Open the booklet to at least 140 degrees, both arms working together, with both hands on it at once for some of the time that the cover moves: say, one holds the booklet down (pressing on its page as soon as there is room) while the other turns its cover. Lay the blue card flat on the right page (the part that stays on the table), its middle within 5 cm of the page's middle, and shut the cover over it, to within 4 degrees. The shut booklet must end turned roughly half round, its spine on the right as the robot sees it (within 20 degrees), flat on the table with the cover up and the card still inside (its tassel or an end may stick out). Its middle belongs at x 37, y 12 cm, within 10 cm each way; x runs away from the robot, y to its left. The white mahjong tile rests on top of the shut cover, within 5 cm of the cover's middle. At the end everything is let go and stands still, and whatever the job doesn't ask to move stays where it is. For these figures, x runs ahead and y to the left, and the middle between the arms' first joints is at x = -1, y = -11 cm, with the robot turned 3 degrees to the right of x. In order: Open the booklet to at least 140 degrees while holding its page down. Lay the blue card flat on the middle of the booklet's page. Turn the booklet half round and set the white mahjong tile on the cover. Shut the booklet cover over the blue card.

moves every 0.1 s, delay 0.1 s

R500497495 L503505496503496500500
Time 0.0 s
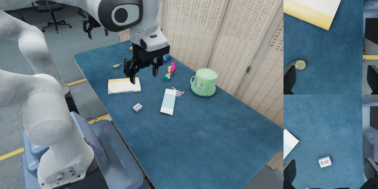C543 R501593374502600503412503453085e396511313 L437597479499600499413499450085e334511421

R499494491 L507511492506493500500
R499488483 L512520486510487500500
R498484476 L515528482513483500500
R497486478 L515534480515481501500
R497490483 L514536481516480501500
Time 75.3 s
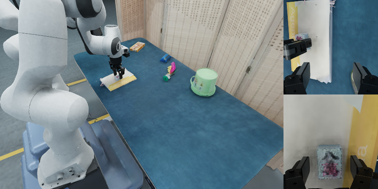C543 R458663475500600501571500429052e442524385 L434637505532587462446550568052e327521475

R503456495
R505442488
R512434475
R517432463
R512452467
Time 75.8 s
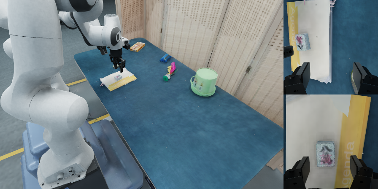C543 R462644473502600501570499429052e441517377 L434637505532587462446550568052e327521475

R504473475499499503500
R496492486499498503500
R491503495498498503500
R491506499498498503500
R493505501499499503500
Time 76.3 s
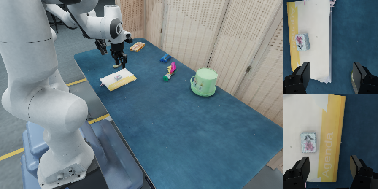C543 R464636466503600501571499429052e439511368 L434637505532587462446550568052e327521475

R495504503499499503500
R498503503
R500503503
R501502504
R501501504
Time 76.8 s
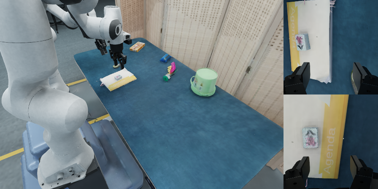C543 R463637466500600500571500430052e439512368 L434637505532587462446550568052e327521475

R501500504
R501499503
R501499502
hold
hold
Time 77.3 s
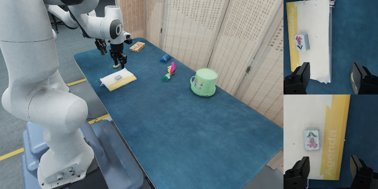C543 R463637467500600500571500430052e440512369 L433637505531587462446550568052e328521475

hold
hold
hold
hold
hold
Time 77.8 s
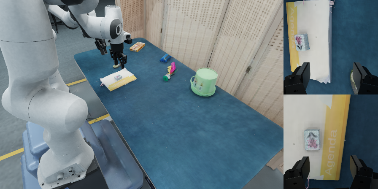C543 R463637467500600500571500430052e440512369 L433637505531587462446550568052e328521475

hold
hold
hold
hold
hold
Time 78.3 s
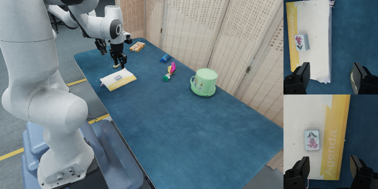C543 R463637467500600500571500430052e440512369 L433637505531587462446550568052e328521475

hold
hold
hold
hold
hold
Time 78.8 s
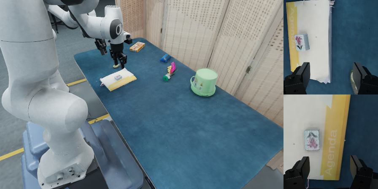C543 R463637467500600500571500430052e440512369 L433637505531587462446550568052e328521475

done
